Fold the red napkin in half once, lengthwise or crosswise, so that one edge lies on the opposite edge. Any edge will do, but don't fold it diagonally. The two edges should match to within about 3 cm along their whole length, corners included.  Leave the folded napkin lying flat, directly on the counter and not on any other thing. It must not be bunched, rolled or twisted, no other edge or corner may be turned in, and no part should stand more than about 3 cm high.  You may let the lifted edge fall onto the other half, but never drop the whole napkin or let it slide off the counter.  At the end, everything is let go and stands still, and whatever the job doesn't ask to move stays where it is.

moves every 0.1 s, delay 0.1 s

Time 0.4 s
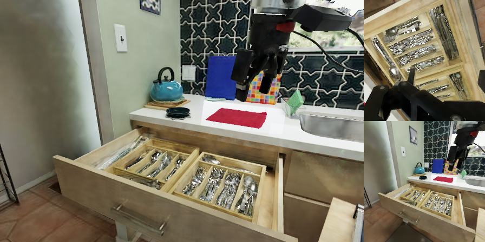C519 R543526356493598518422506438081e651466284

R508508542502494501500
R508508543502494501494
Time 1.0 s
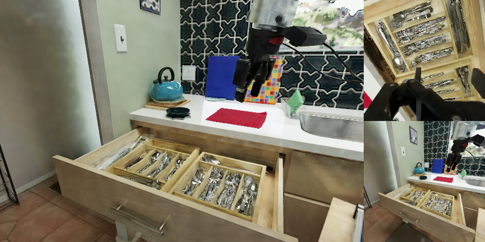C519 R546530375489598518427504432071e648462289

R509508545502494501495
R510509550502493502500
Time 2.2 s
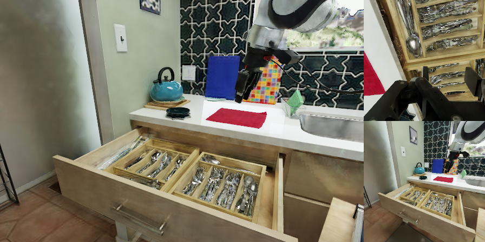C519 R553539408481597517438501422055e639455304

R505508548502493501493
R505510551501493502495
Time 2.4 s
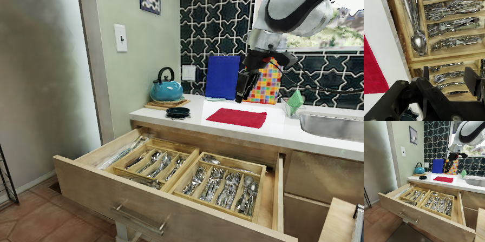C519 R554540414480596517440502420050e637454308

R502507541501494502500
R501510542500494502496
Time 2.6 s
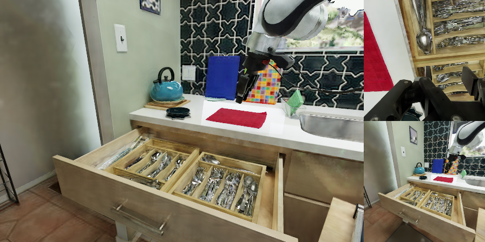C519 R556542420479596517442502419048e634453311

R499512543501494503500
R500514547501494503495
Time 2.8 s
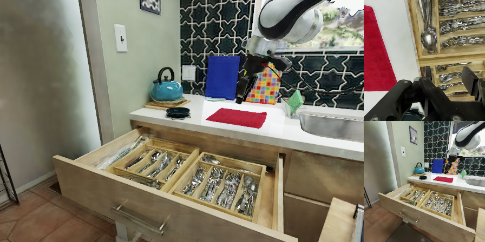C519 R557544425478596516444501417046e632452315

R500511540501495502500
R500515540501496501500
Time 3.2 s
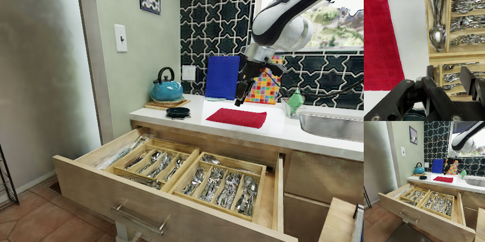C519 R559549435476596515447500415043e626452323

R500519538
R501523538
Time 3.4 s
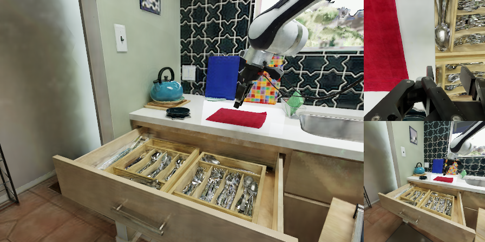C519 R559553440475596515448500415043e623452328

R500525537501497501500
R500526536502497501500
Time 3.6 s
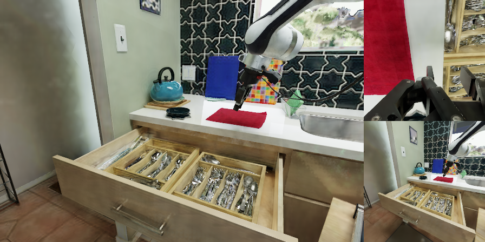C519 R560556444475596514448499414043e619452332

R501524533502497501500
R501521531
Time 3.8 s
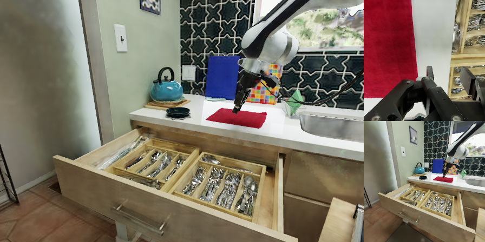C519 R560561447474595514449499414043e615453335

R500517527
R500513524
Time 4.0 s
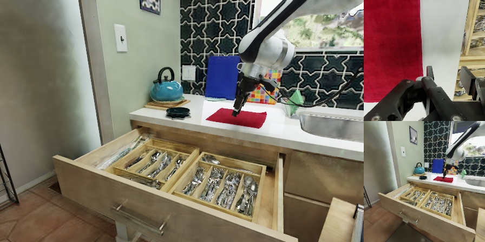C519 R561565450474595514450499413043e612454339

R500509522
R500507519
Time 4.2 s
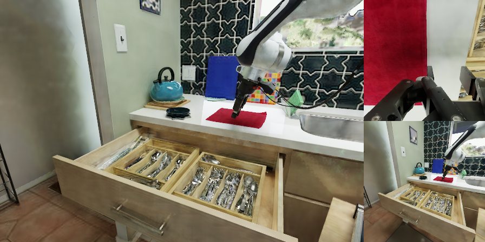C519 R561567453474596514450499413043e610455341

R501505518
R501504517
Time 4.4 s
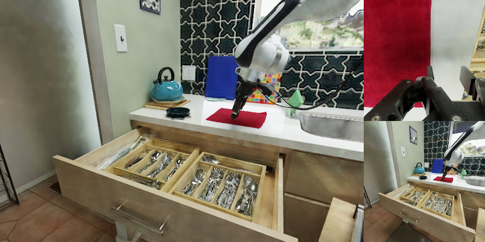C519 R561569454474596514450499413043e608456343

R502504516
R502504516
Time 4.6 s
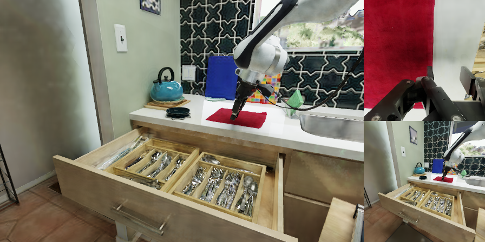C519 R561570455474596514451499413043e607456344

R502503515
R502500513
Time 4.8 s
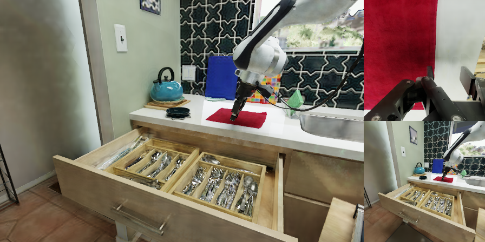C519 R561571456474596514451499413043e606457345

R502498511
R501497510
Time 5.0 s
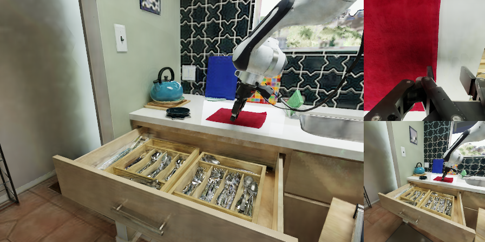C519 R561572456474596514451499413043e606457345

R501496509
R501496509
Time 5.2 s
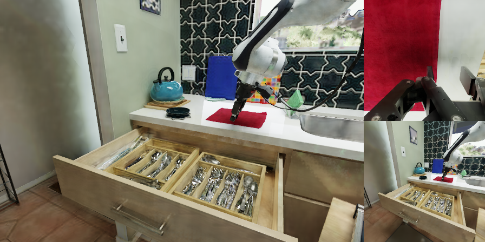C519 R561571457474596514451499413043e606457345

R501497508
R501499506
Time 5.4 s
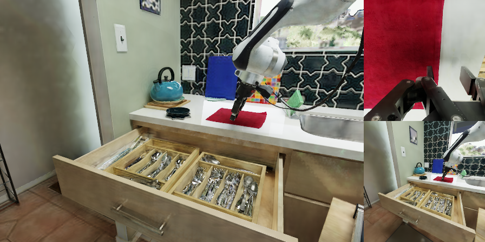C519 R561571458473595515451500413043e605457346

R500500503
hold
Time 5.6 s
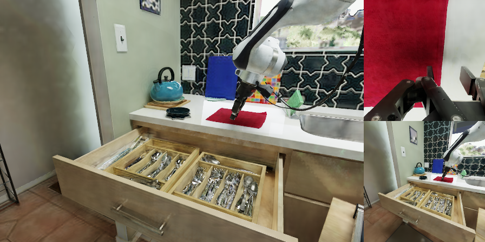C519 R561570459473595515451500413043e605457346

hold
hold
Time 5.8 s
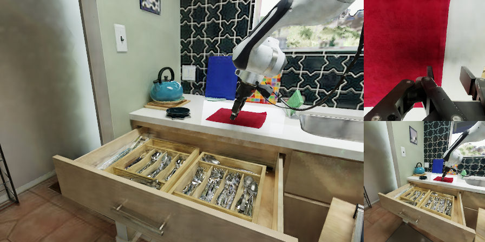C519 R561571459473595515451500413043e605457346

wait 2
R499502500
R498505501500499500500
R498508501
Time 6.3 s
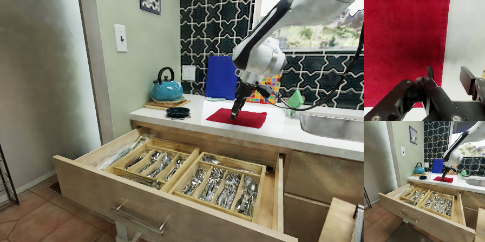C519 R561571459473595515451500413043e605457346

R498510502
R498510503
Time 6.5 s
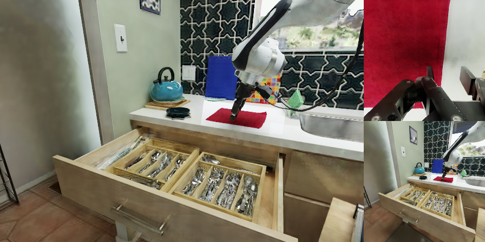C519 R561572459473595515451500413043e604458347

R499510503
R499509503
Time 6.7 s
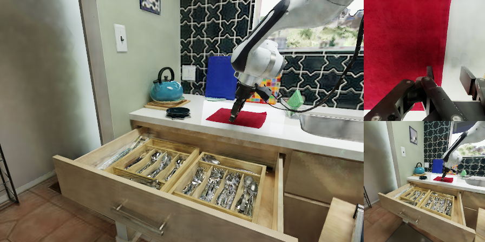C519 R560573459473595515452500413043e604458347

R500510503
R500510503
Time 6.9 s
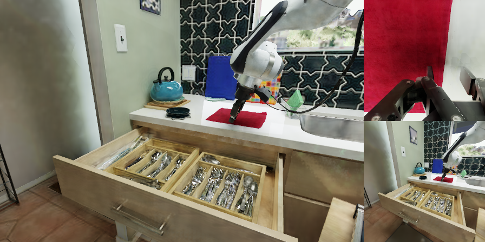C519 R560575459473595515452500413043e603459348

R500509502
R501509502
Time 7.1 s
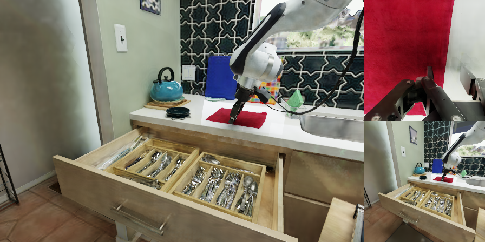C519 R560576460473595515452500413043e602459349

R500509502
R501509501
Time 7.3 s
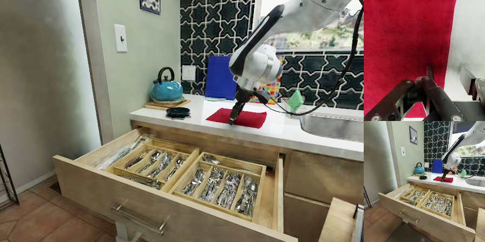C519 R560578460473595515452500413043e602459350

R501509501
R501510501
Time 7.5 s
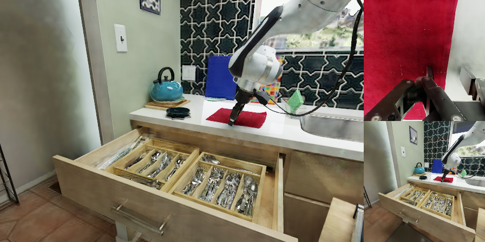C519 R560578460473595515452500413043e601460350

R501512500
R501515500
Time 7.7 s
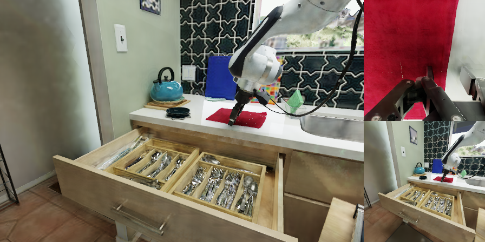C519 R560578460472595515452500413043e601460350

R500500500500500500500
hold
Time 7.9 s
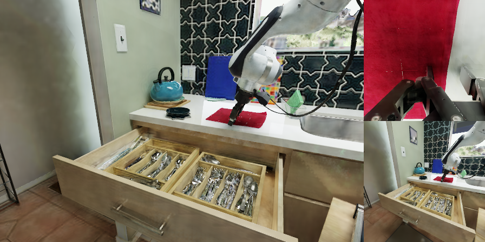C519 R560578460472595516452500413043e601460350

hold
hold
R500497500500500500460
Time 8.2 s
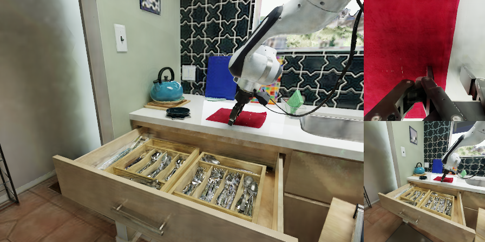C519 R559578460472595516452500413043e601460350

R500494500500500500460
R501495499500500500460
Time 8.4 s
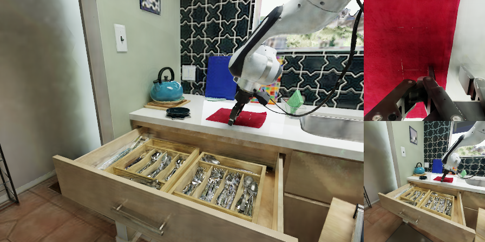C519 R559578461472595516451500413035e601460350

R501496497499500500470
R501497497499500500481
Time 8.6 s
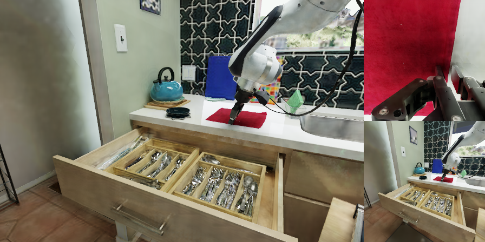C519 R559578461471594516451500413014e601460350

R501497496499500500491
R501497496499500500491
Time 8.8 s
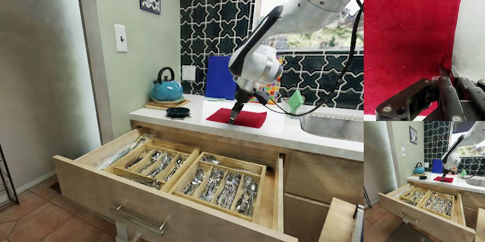C519 R559577461471594516452500413009e601460350

R501497496499500500491
R501497496
R501497496
R501497496
R501498496
R501499496
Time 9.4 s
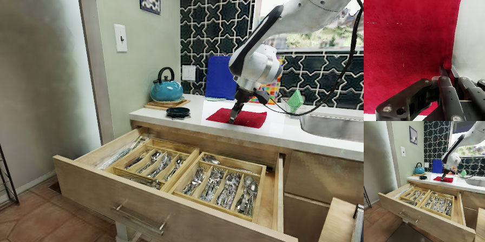C519 R559577461472594516452500412009e601460350

R501500497
R501501497
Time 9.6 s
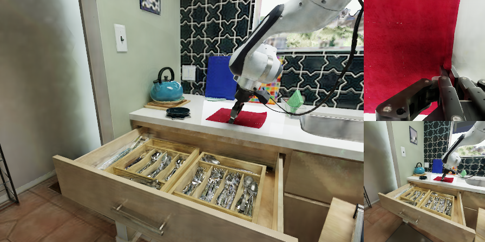C519 R559577461471595516452500412009e602459350

R501501498
R500501498
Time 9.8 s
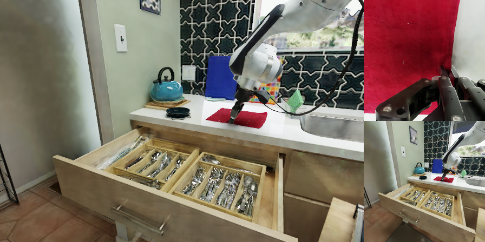C519 R560577461471595515452500413009e602459350

hold
hold
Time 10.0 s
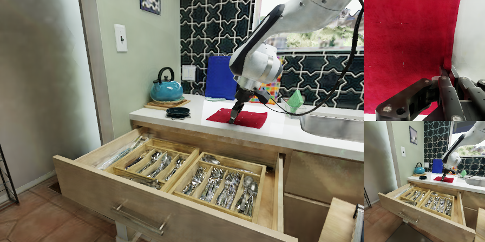C519 R560577460471595515451500413009e602459350

R501485502499500499491
R502470504
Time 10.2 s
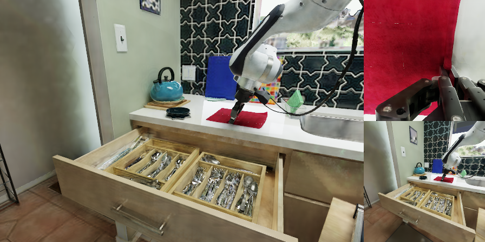C519 R560577460472595515452499413009e602459350

R507449514497500500491
R511433524497500501491
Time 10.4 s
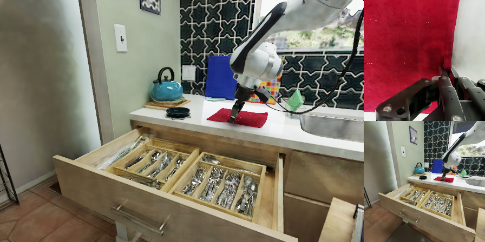C519 R560574460473595514452499412009e603459348

R519430538497500502491
R524434549497500502491
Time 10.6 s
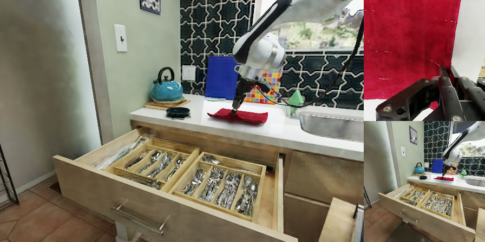C519 R562564462472595512452497412009e606457347

R524453552497500501491
R522470554497499500491
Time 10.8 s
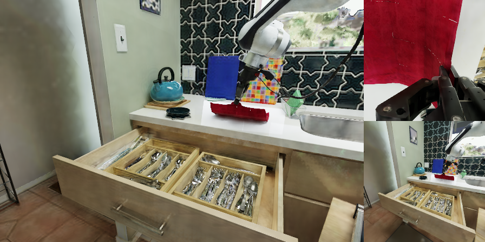C519 R566553467470595511451494413009e608457347

R517485556497498500491
R508497548498497500491
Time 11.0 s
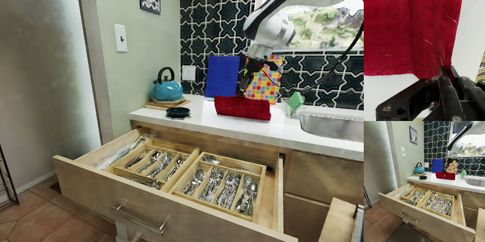C519 R571546472469595510450493414009e608458350

R506504550499497500491
R507508552499497501491
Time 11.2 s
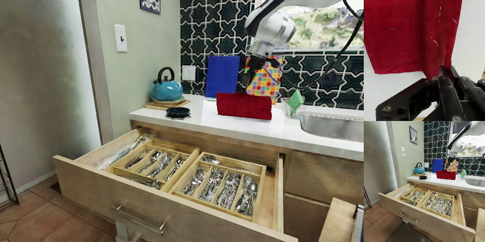C519 R575544478470595508449491414009e607460354

R510507556499497501491
R507507550500496502491
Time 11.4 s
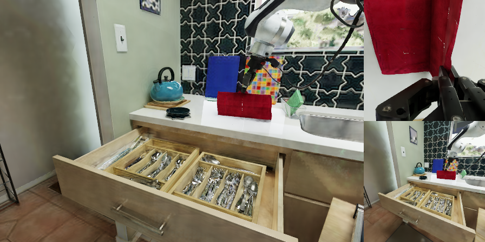C519 R577545483470595507449490415009e606463359

R507513551500496501491
R506518551501496501491
